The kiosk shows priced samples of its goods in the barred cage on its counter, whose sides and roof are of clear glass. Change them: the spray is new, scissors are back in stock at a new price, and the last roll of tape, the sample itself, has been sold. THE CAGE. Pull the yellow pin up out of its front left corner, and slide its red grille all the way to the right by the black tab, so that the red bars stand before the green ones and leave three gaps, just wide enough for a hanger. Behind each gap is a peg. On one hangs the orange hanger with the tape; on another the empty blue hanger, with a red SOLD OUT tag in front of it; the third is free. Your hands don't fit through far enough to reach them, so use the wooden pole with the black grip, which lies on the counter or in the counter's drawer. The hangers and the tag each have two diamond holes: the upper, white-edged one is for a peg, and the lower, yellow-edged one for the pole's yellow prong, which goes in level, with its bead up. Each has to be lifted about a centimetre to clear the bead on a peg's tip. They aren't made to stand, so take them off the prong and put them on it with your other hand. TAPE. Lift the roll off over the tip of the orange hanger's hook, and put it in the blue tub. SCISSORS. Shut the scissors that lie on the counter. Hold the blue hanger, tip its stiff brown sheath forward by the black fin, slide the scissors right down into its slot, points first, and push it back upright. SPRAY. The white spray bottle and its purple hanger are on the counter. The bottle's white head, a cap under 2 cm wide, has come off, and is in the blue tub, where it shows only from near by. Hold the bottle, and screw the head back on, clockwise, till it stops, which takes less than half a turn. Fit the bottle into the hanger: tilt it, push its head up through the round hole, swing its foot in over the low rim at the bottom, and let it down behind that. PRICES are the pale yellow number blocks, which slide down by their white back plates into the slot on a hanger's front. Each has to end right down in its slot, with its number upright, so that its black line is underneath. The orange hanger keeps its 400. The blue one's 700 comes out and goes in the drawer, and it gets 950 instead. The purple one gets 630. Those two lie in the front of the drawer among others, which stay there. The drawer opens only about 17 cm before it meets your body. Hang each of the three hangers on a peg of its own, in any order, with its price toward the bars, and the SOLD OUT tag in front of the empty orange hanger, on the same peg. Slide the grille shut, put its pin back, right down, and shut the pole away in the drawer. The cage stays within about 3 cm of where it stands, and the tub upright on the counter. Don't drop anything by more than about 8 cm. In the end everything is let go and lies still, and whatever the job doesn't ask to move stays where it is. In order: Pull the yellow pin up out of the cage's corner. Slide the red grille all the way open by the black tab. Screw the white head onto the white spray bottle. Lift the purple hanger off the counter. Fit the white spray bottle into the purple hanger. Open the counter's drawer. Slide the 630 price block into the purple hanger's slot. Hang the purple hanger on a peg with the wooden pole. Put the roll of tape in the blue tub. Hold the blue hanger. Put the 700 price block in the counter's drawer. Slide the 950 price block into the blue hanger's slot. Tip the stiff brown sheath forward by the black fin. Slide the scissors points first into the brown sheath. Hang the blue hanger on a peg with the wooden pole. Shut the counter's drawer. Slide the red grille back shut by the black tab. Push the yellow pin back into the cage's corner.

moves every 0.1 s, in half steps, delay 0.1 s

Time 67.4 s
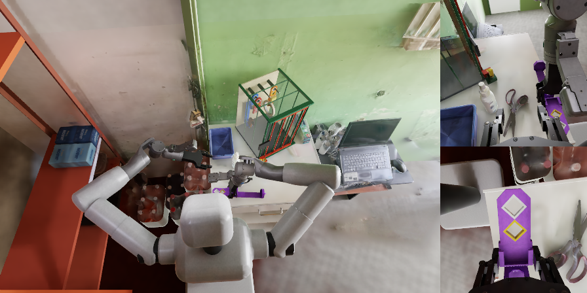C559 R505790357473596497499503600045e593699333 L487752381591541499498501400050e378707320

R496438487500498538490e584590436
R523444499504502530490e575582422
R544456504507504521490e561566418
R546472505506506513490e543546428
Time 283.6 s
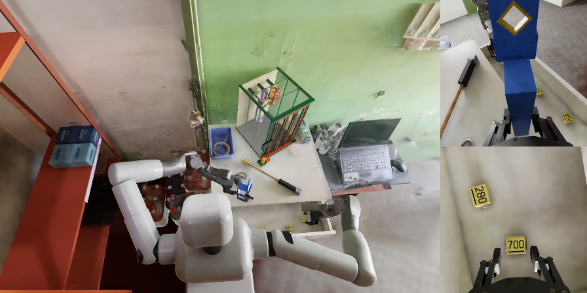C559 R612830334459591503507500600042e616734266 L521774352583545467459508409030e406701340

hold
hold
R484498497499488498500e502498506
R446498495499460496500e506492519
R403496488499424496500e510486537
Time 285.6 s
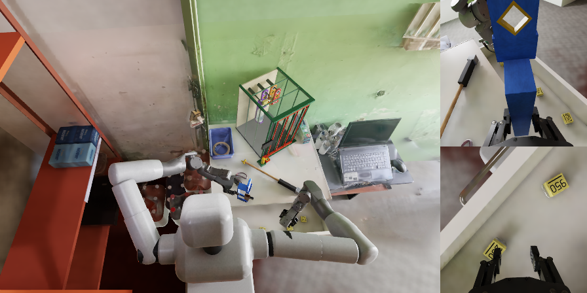C559 R581828327476592470423501564042e619728284 L521774352583545467459508409030e406701340

R416506501491460505500e489472622
R405510488487458506500e475476631
R413508479487458504500e465480626
R420510470487462506500e458488612
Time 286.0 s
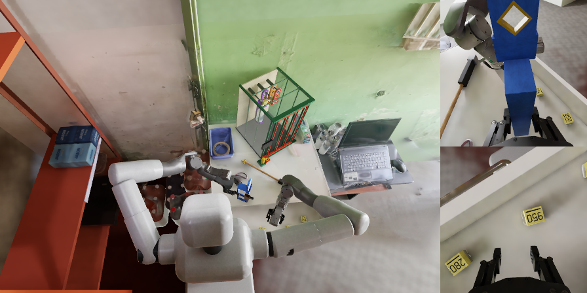C559 R563829327482589458408501540042e616723306 L521774352583545467459508409030e406701340

R435510465489470506500e461494585
R463506472492482503500e473498551
R485502486496494499500e488500521
R496502495
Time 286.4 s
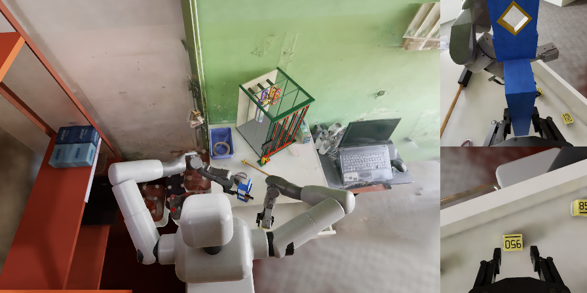C559 R552830322488586450403500523042e610722321 L521774352583545467459508409030e406701340

hold
hold
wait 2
R501508496
R502516493
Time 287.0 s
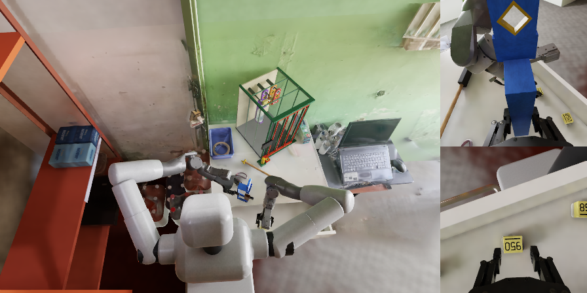C559 R552831322488586450403500523042e609722322 L521774352583545467459508409030e406701340

R502522493
R503522490e489490517
R503520490500500500500e487488519
R507518496
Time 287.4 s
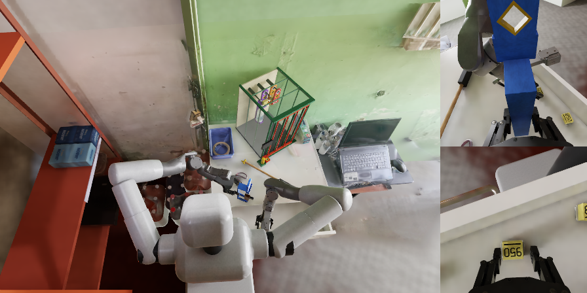C559 R552834321487586450403499523042e608722324 L521774352583545467459508409030e406701340

R509518490
R500500500500500500500
R500500500
R504500501
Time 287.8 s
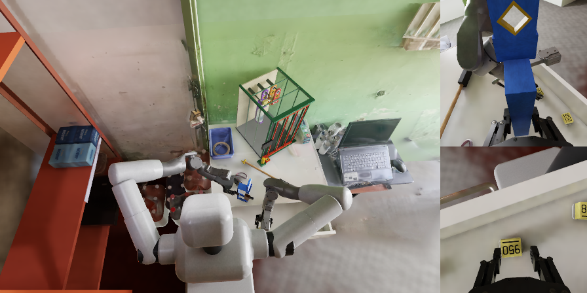C559 R551834322487586451403498523042e608721324 L521774352583545467459508409030e406701340

R503496501
R501496502
hold
hold
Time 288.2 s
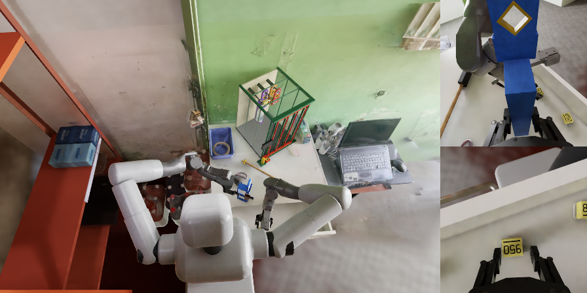C559 R552834322488586451403499523042e608721324 L521774352583545467459508409030e406701340

R502500499508498499500
R503502497516496497500
R500500494518496496500
R500500494518496496500e508488485
R501502496515496495500e503488490
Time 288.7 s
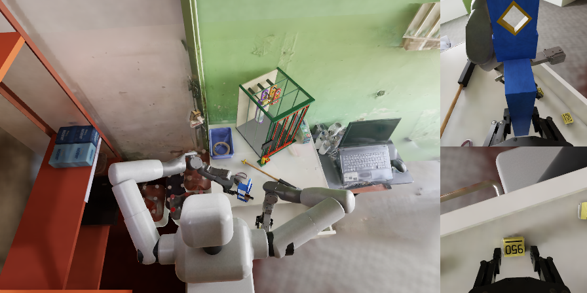C559 R552834321491591460402499520042e610721321 L521774352583545467459508409030e406701340

R503504495513496496500
R501510497508498497500
R499516496
R499512498
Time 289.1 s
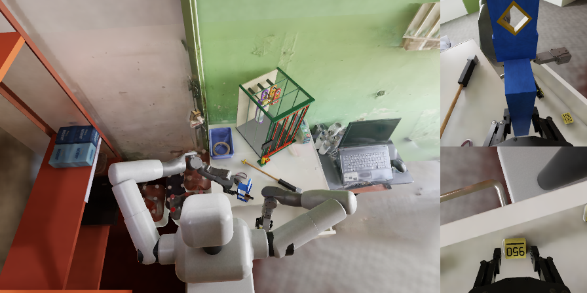C559 R552836321494594467402500518042e611720320 L521774352583545467459508409030e406701340

R501504497500500500460
R500502500500500500460
R500500500500500500472e496494506
R500500500500500500472
